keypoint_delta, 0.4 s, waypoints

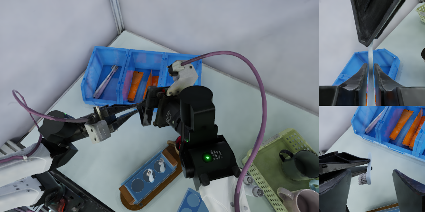R -30 481 249, -53 37 76, 83 43 36, 62. L -73 517 255, 95 -18 26, 32 53 -79, 9. Camera 770, -1 89 45, 100 2 0

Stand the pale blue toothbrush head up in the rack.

R499499499551528520449475476 L500501500497496507502505494
